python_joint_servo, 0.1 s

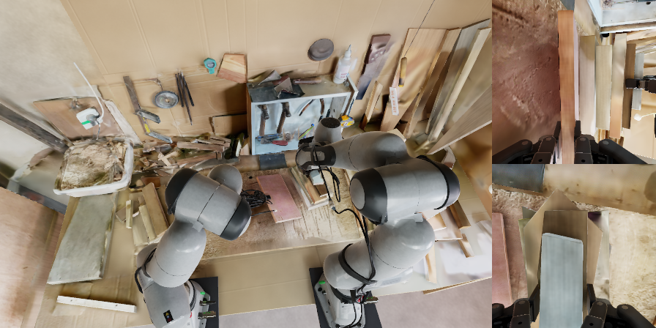R joints 2 3 0 -142 0 144 -11, 473 -287 110, 0 0 -100, 22 -98 0, 52. L joints -66 28 37 -147 -130 107 70, 389 -64 53, 22 -90 -39, 9 -38 92, 17. Camera -153 49 1174, 55 -2 -83, -8 -100 -2
right.servo_j([0.035, 0.044, 0.005, -2.480, 0.008, 2.512, -0.192])
right.gripper.move(0.052)
left.servo_j([-1.158, 0.494, 0.653, -2.568, -2.268, 1.870, 1.218])
left.gripper.move(0.017)

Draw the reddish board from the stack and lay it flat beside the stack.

right.servo_j([0.035, 0.048, 0.005, -2.475, 0.008, 2.509, -0.191])
right.gripper.move(0.012)
left.servo_j([-1.152, 0.493, 0.650, -2.566, -2.269, 1.858, 1.221])
left.gripper.move(0.000)
